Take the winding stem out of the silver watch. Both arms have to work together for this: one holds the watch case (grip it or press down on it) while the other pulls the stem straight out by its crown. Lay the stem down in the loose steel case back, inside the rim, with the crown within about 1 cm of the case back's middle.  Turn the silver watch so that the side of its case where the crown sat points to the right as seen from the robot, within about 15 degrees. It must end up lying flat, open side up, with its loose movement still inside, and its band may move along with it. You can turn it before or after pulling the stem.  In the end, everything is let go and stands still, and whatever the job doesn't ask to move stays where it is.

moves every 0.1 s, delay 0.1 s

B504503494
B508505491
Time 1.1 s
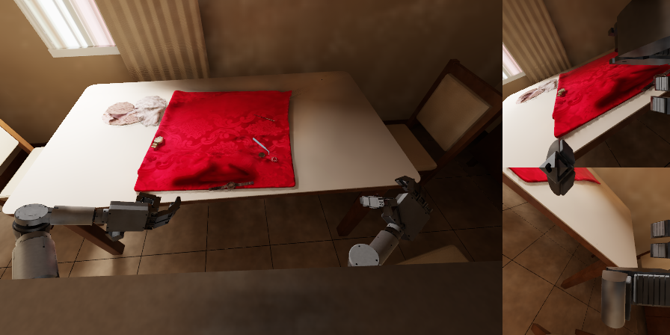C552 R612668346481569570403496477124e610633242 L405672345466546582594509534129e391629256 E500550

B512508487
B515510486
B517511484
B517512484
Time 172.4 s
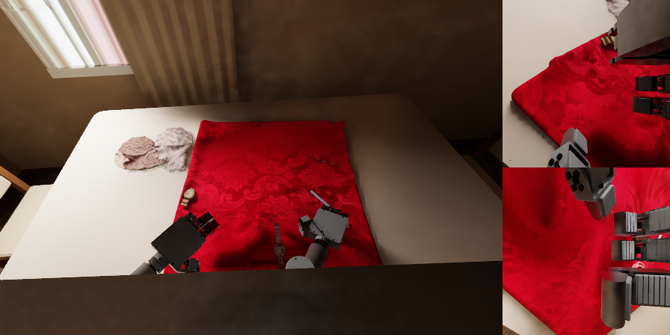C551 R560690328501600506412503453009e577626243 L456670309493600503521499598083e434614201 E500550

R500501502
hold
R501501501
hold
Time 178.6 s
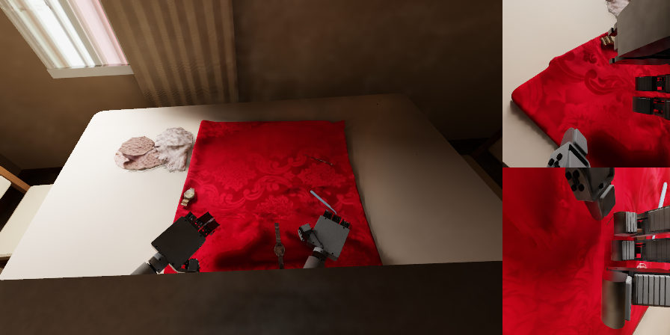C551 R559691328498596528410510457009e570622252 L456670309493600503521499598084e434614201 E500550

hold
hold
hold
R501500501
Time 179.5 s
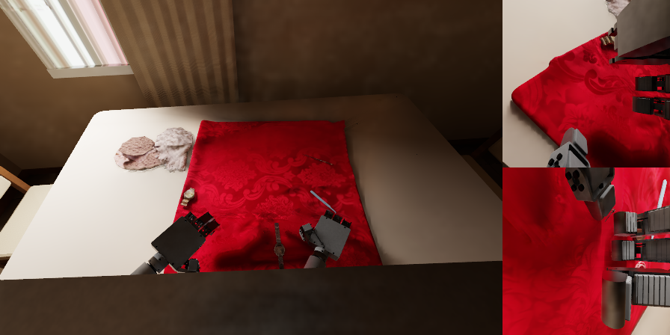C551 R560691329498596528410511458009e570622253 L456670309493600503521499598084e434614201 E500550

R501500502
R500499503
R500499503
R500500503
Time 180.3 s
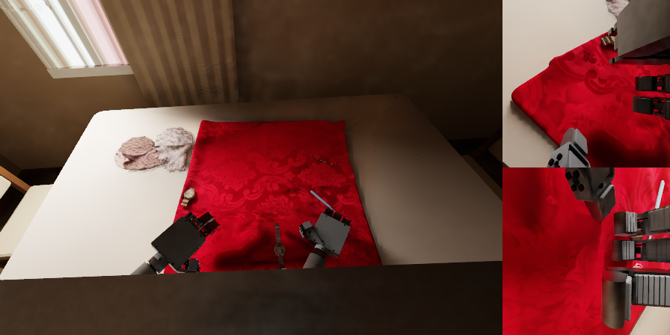C551 R561692331498596528410511457009e570622255 L456670309493600503521499598084e434614201 E500550

R500501501
R501502501
R501501502
R500500500
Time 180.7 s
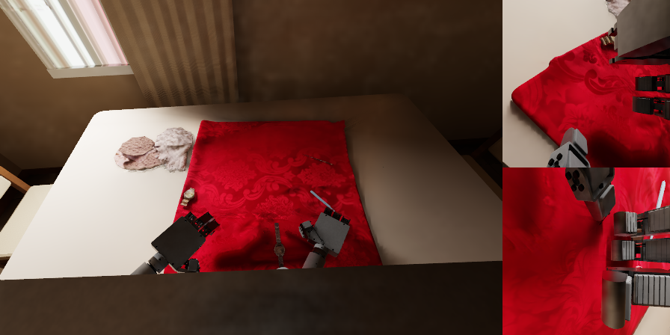C551 R561692332498596528410511457009e569621258 L456670309493600503521499598084e434614201 E500550

R500500500
hold
hold
hold
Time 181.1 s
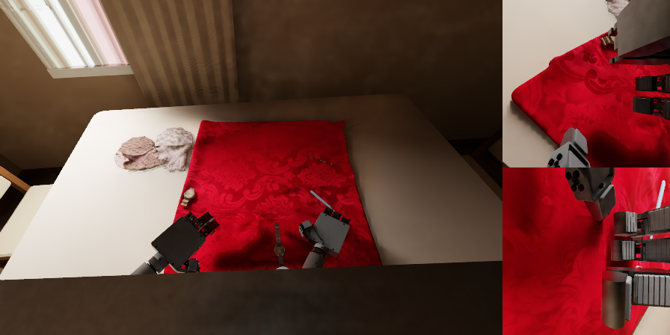C551 R561692332498596528410511457009e568620258 L456670309493600503521499598084e434614201 E500550

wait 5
R500501500
hold
hold
hold
hold
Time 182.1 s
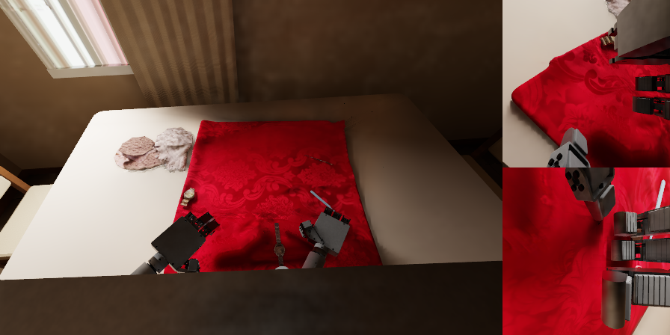C551 R561692332498596529410511457009e568619259 L456670309493600503521499598084e434614201 E500550

R500501500
hold
hold
hold
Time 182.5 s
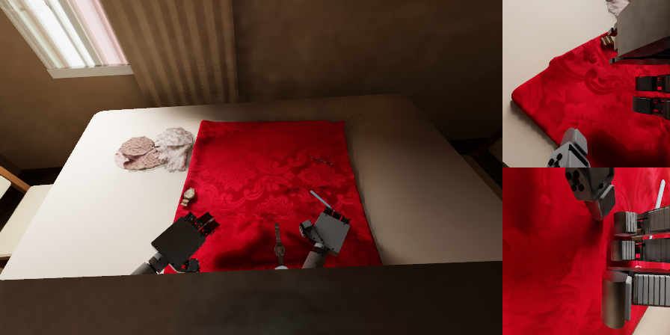C551 R561692332498596529410511458009e567619260 L456670309493600503521499598084e434614201 E500550

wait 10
R500499500
R500497499
R500495497
R499494496
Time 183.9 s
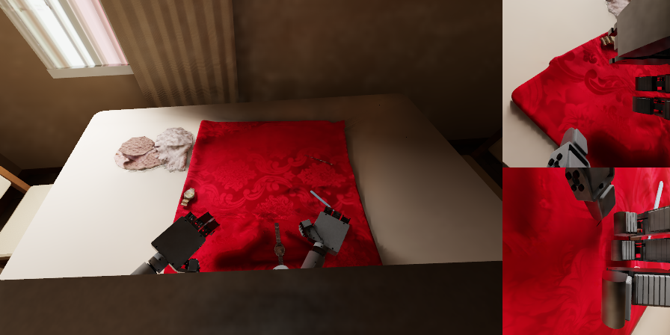C551 R561691332499596529410512458009e569620258 L456670309493600503521499598084e434614201 E500550

R500496494500500501507
R500497494500500500507
R500498496
hold
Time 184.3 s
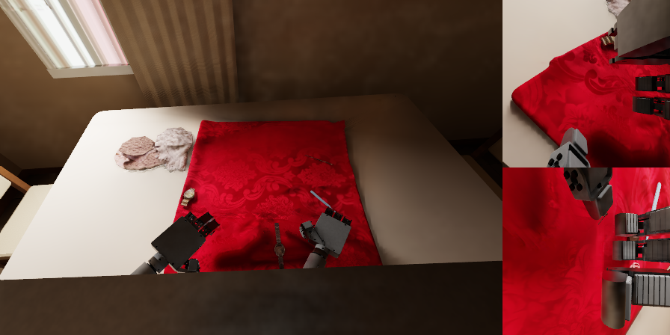C551 R561690330498596528410511458014e573624253 L456670309493600503521499598084e434614201 E500550

hold
hold
Re503504497 Le499503499
Re506509494 Le499505498
Re506511494 Le500507498
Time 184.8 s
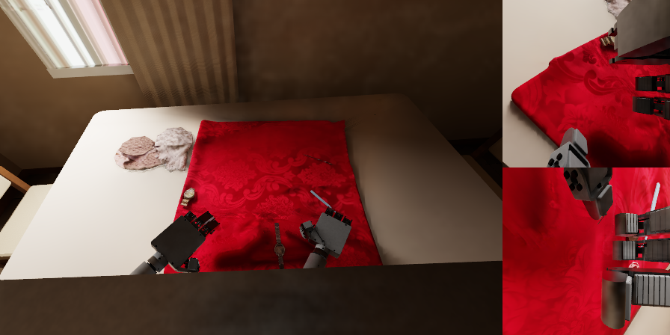C551 R561689330498596528410511458014e574625252 L456670309494600503521499598084e434614200 E500550

Re506511494 Le500507498
Re507512494 Le500507498
Re508512493 Le500507498
Re507511493 Le500506498
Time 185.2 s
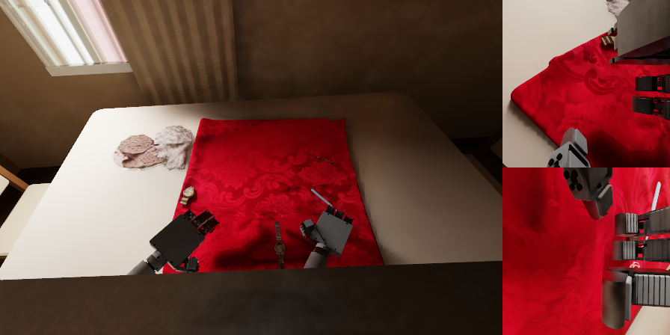C552 R562687332498596529410511458014e577627252 L457668312493600503521499598084e435614202 E500550

R500497500e508513492 L500497500e501507497
Re508513493 Le501508497
R500498500e507511495 Le500507498
R500497500e506510495 L500498500e500506498
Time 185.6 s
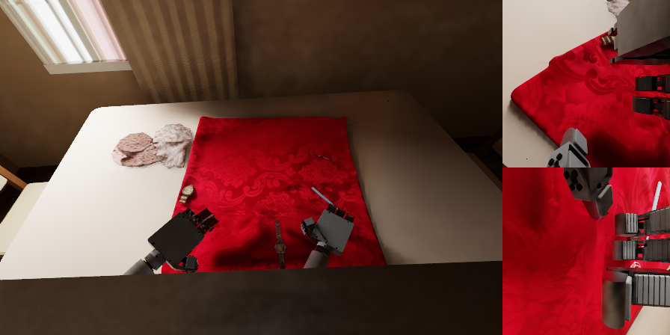C552 R566684330499596529410511459015e583626248 L461664310493600503522499598084e438612200 E500550

R500496499e507512494 L500497500e501507498
Re506512494 L500498500e501507498
R500497500e506512495 L500497500e501508498
Re505509497 Le500506498
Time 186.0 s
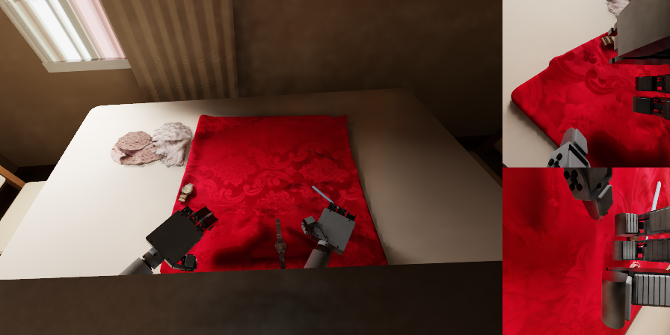C552 R558682329498596529410511458015e576628246 L453662308493600503521499598084e431613198 E500550

R500497500e504507497 L500497500e501504498
Re503506497 L500498500e501503499
R500497500e503505497 L500497500e501503499
R500498500e503506498 L500497499e501504499
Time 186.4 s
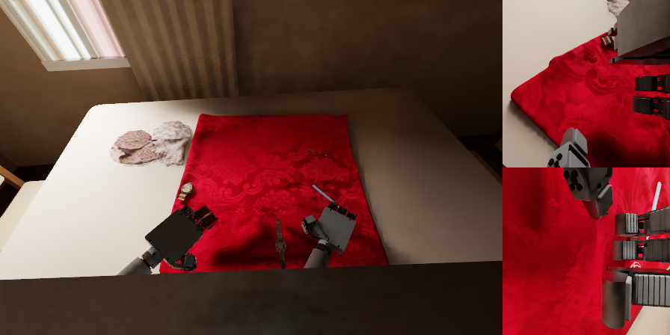C552 R560681325498596528410511458015e580629242 L455662305493600503521499598084e434614194 E500550

Re502505498 Le501503499
Re502504498 Le500503500
Re503505498 Le501504500
Re503506498 Le501504500
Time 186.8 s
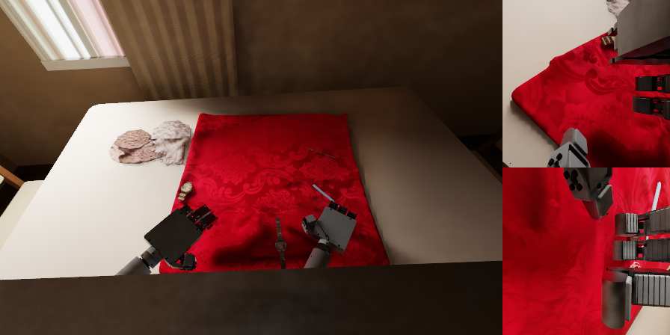C552 R560680325498596528410511458015e581629242 L455660305493600503521499598084e434613194 E500550

Re502505499 Le500504500
Re502504499 Le500503500
Re502505498 Le501504500
Re502506498 Le501504500
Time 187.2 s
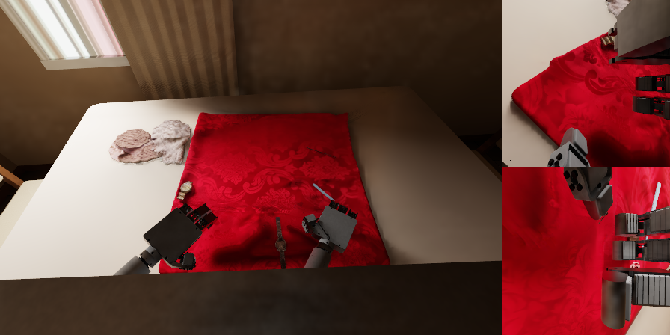C552 R560679325498596528410511458015e581630241 L455659305493600503521499598084e434613193 E500550

Re502504499 Le500504500
Re502503499 Le500503500
Re502504498 Le501504500
Re502506498 Le501504500
Re503507498 Le501505500
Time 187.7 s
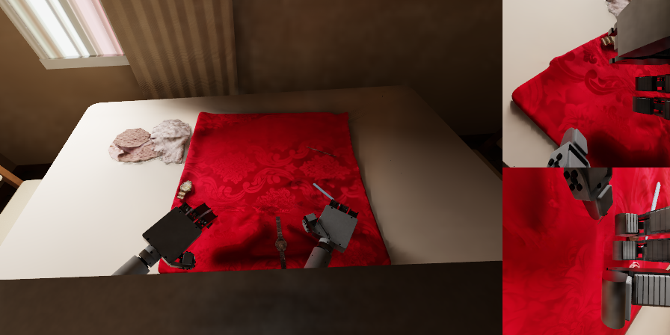C551 R562678327499596528410511459015e583630242 L457659307493600503522499598084e435614196 E500550

Re501504499 Le500504500
Re501501499 Le500501501
Re501501499 Le501501501
Re501501499 Le501501501
Re501501500 Le500501501
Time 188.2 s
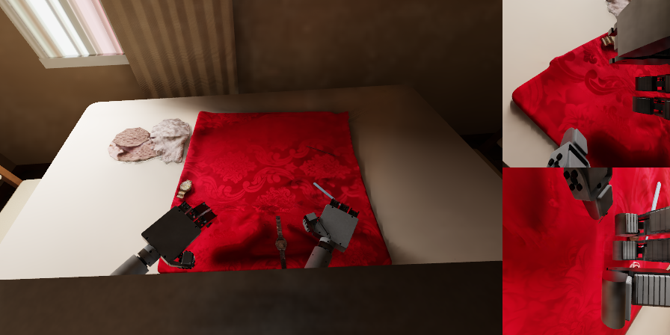C551 R562677327499596528409511459015e583630242 L457658307493600503522499598084e435613196 E500550

hold
hold
hold
hold
R500501500500500500492
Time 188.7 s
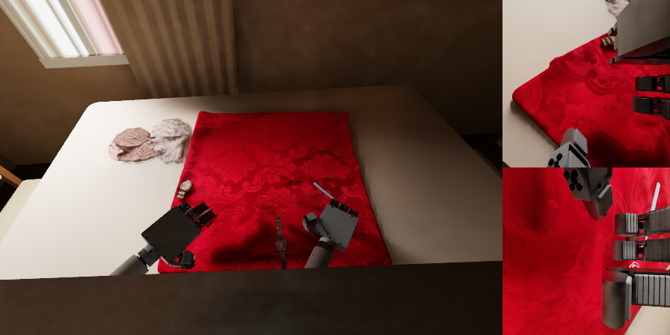C551 R562677327499596529410511459015e583630242 L457658307493600503522499598084e435613196 E500550

R500502500500500500492
R500502500
R499502500e491498488
R499503501e490498487
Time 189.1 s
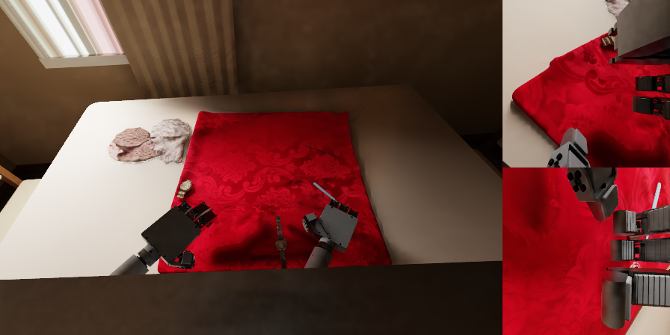C551 R562678327499596529410511458004e583630241 L457658307493600503522499598084e435613196 E500550

R499503500
hold
R500502501
R499502502
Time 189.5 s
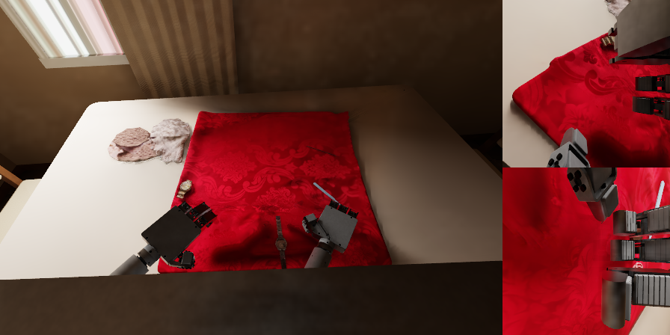C551 R562679327499596528410511458004e580629238 L457658307493600503522499598084e435613196 E500550

R499502501e493498495
R500502501e493498493
hold
hold
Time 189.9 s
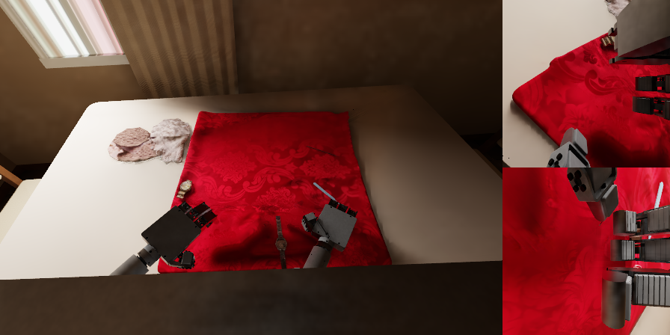C551 R562679328499596529410511458004e579629238 L457658307493600503522499598084e435613196 E500550

hold
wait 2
R500500501501500499509
R501500501501500497509
R501501501501500496500
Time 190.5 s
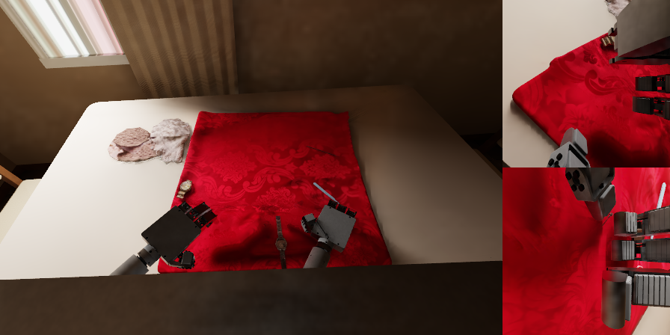C551 R562680327500596529410513458012e578629238 L457658307493600503522499598084e435613196 E500550

R502500502501500496500
R502500502501500497500
R501500502501500497500
R501500502501500497500
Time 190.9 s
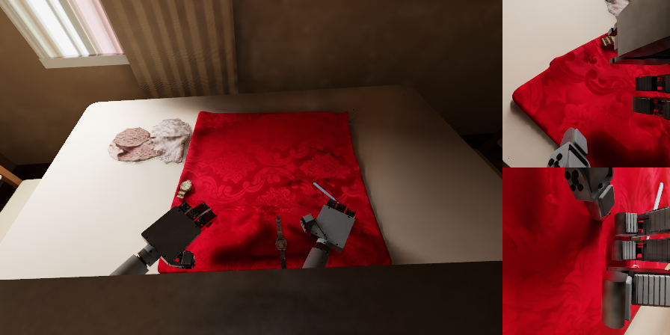C551 R562679328505595530411518458012e577628240 L457658307493600503522499598084e435613196 E500550

R501500501500500498496
R501500501
hold
hold
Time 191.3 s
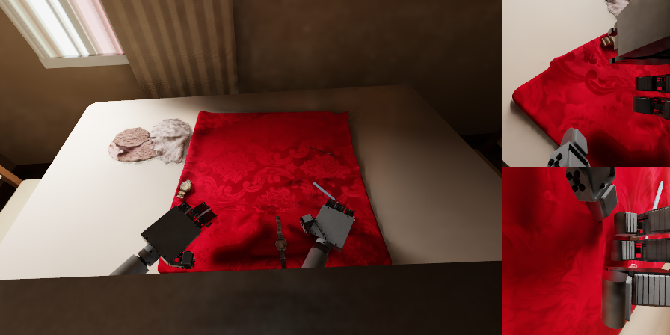C551 R563679328507595530411520458008e577628241 L457658307493600503522499598084e435613196 E500550

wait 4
R501501501
R501501502
hold
R501501501
R501501501
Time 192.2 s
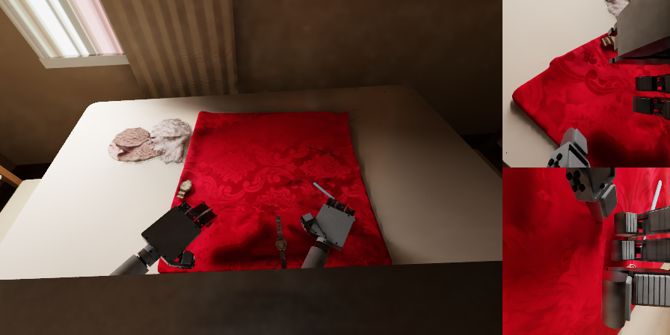C551 R563679329507595531411520459008e577628241 L457658307493600503522499598084e435613196 E500550

hold
R500501501
R500502501
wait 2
R500501500
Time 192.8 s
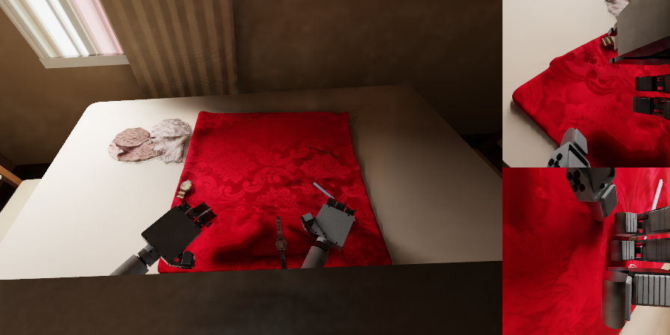C551 R563680329507595530411520458008e577628242 L457658307493600503522499598084e435613196 E500550

R500502500
hold
R500500500
hold
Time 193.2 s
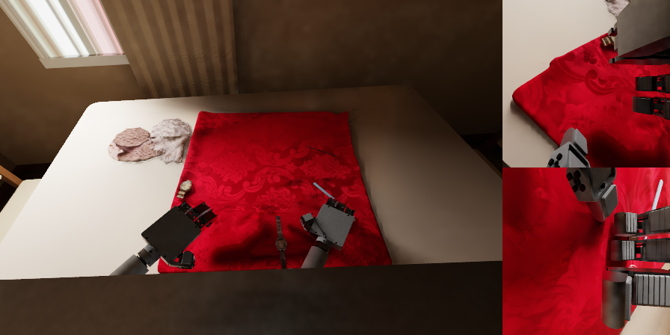C551 R563680330507595531411520458008e577628242 L457658307493600503522499598084e435613196 E500550

hold
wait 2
R499501500
hold
R499502499
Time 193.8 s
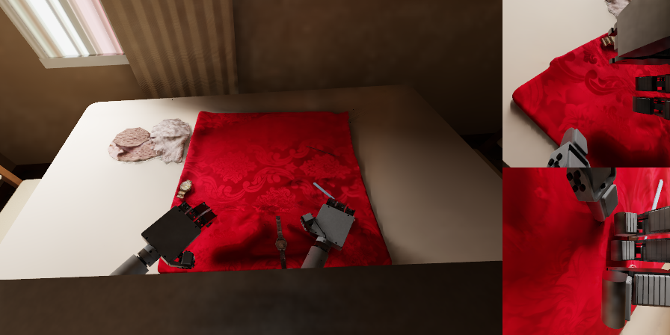C551 R563680330507595531411520458008e577628242 L457658307493600503522499598084e435613196 E500550

hold
hold
R499502500
R499502500
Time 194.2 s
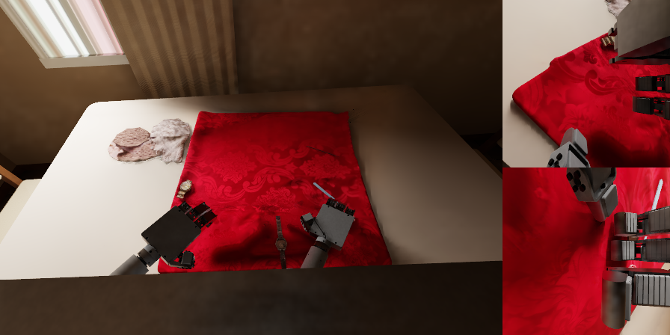C551 R563680330507595531411520459007e576628242 L457658307493600503522499598084e435613196 E500550

hold
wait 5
R499501499
R499502499
R499502499
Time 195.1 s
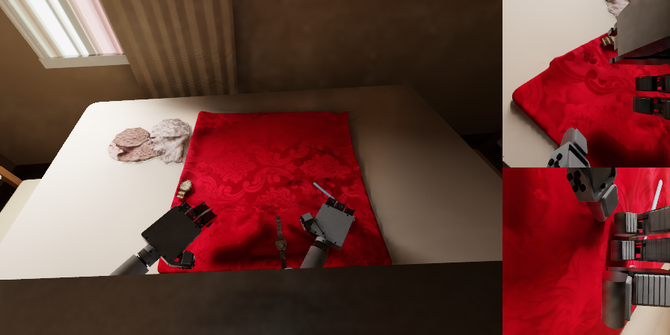C551 R563680330507595531411520459007e576628243 L457658307493600503522499598084e435613196 E500550

R499502499
R499502499
R498502498
R498503498
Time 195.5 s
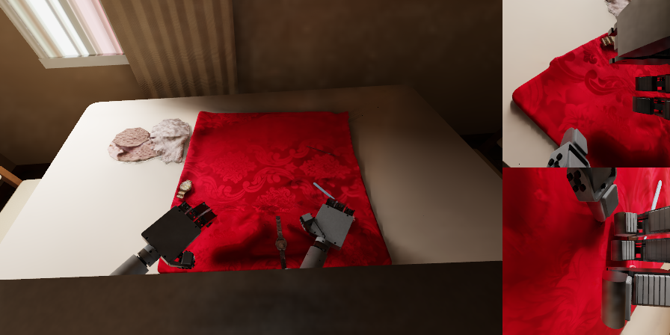C551 R563680330508595532411521459007e576627243 L457658307493600503522499598084e435613196 E500550

R499503499
R499502499
R500500500
hold
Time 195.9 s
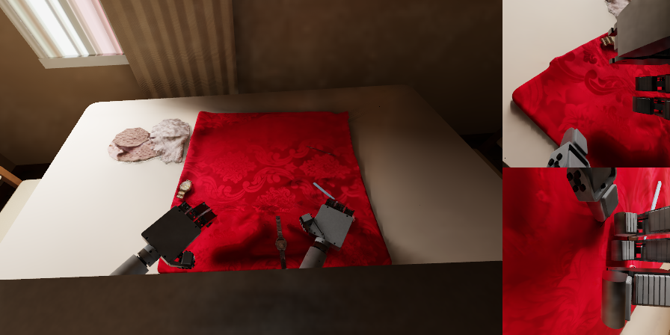C551 R563680330507595532411521459008e575627243 L457658307493600503522499598084e435613196 E500550

hold
hold
hold
R499501499500500500491
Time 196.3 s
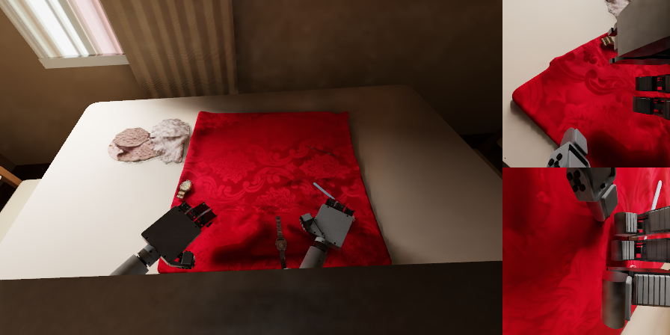C551 R563680330507595532411520459008e575627243 L457658307493600503522499598084e435613196 E500550

R499501499500500500491
hold
hold
hold
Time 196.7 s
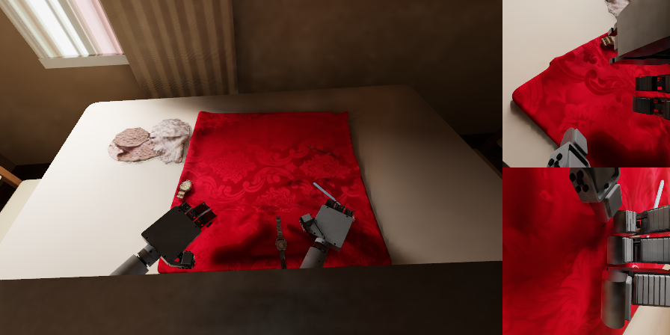C551 R563680329507595531411520459000e575627243 L457658307493600503522499598084e435613196 E500550

R500501500
hold
hold
hold
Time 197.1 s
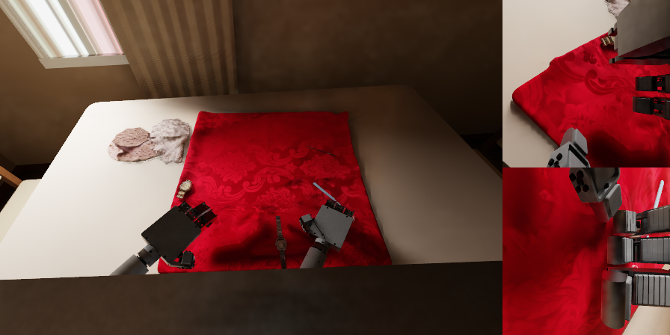C551 R563680329507595532411521459000e575627243 L457658307493600503522499598084e435613196 E500550

hold
hold
R500501500
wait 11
R500499500
R500497500
R499497501
R499498502501500499500
R499499503
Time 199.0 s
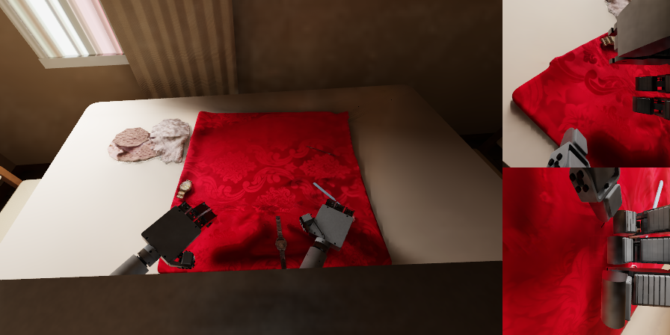C551 R562680329507595531411521458000e575627243 L457658307493600503522499598084e435613196 E500550

R499499503500500498500
R499500503
R499500502501499499500
R499500502
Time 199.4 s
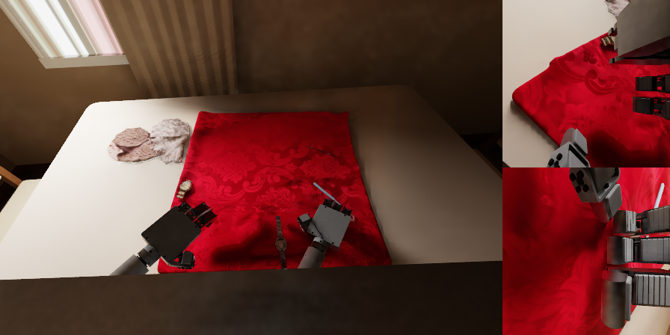C551 R562680330509595531412522458000e574627244 L457658307493600503522499598084e435613196 E500550

R500501502500500499500
R500501502
R499501501
R499502500e499499509
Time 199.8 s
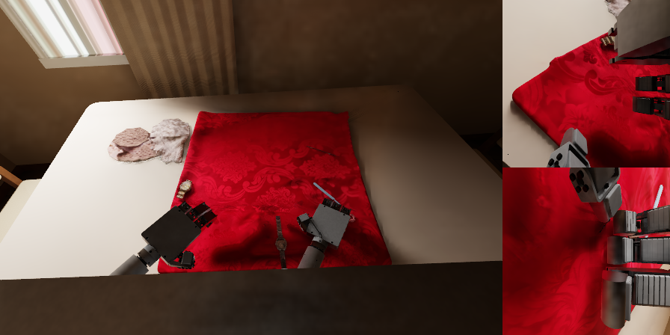C551 R562680331510594532412523458000e574627245 L457658307493600503522499598084e435613196 E500550

Re500500508
hold
hold
hold
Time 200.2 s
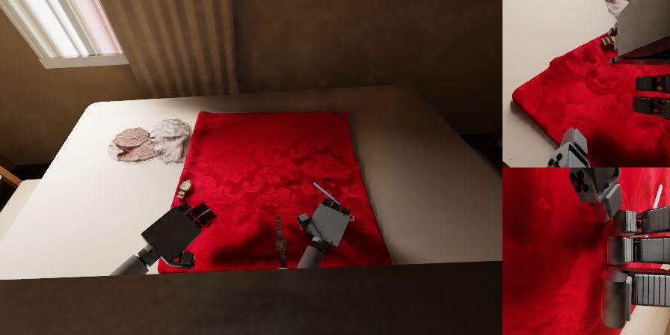C551 R561680331510594532412523458000e574626247 L457658307493600503522499598084e435613196 E500550

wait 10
R501501500501500499500
R502501499
R502500498
R502500497
R502501496
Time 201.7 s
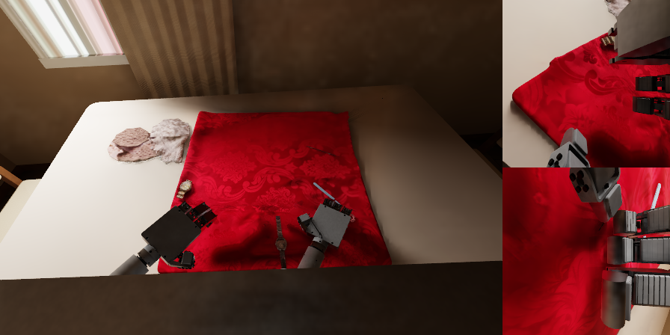C551 R563680330511594533412524459000e574626247 L457658307493600503522499598084e435613196 E500550

R502503496
R502503496
R503502496
R502501497
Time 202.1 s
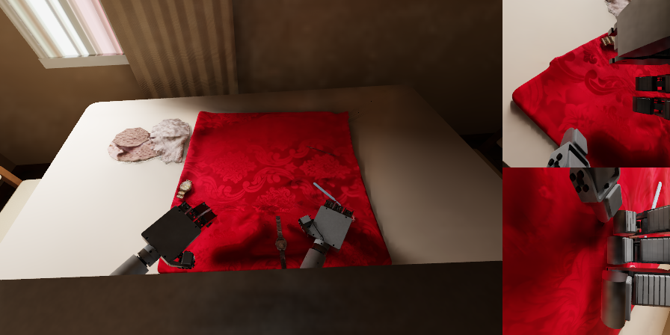C551 R563681329510594534412524459000e575627246 L457658307493600503522499598084e435613196 E500550

R502500497
R502500496
R502501496
R501501498
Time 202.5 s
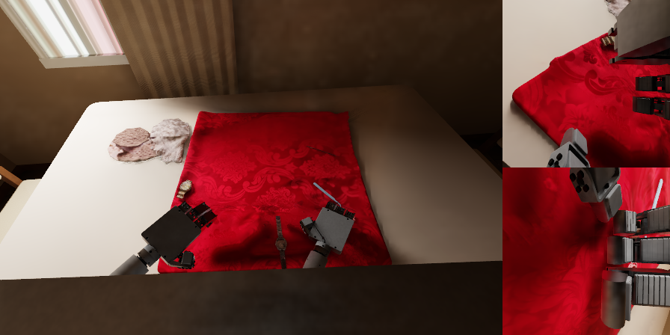C551 R564681328510594534412524459000e576628244 L457658307493600503522499598084e435613196 E500550

R501500498
R502500498
R502500498
R501500498
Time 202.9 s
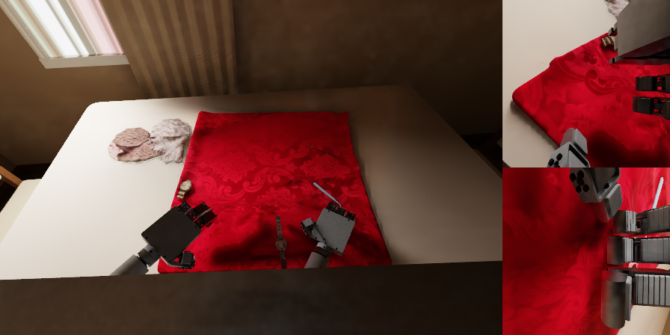C551 R564681327510594533412525459000e577628243 L457658307493600503522499598084e435613196 E500550

R501501498
R501501498
R502500498
R502500498
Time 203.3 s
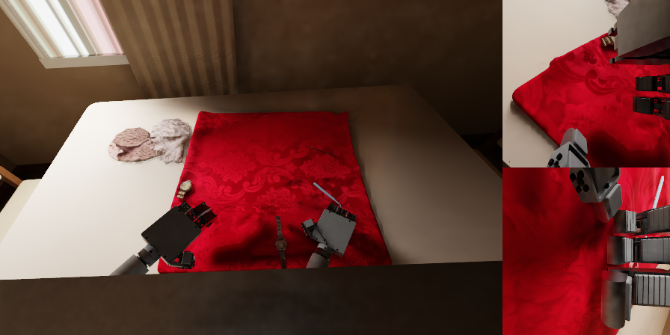C551 R565681326510594533412525459000e578628242 L457658307493600503522499598084e435613196 E500550

R501501498e498500493
R501501498e497500493
R501500498
R501500498
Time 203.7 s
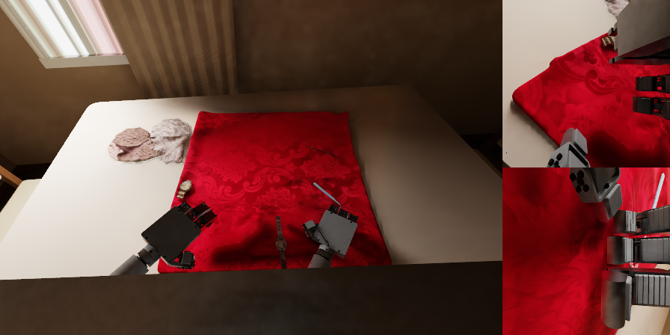C551 R565681325511594533412525459000e578629240 L457658307493600503522499598084e435613196 E500550

R501502498
R501502498
hold
hold
